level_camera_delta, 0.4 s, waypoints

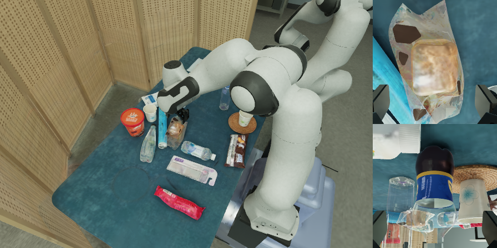R 431 873 1000, -66 57 -49, 60 0 -80, 85. L -52 866 738, 0 100 1, 87 0 -49, 76. Camera 997, 0 78 63, 100 0 0

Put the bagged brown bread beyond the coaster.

R500500500 L499586500499500500501
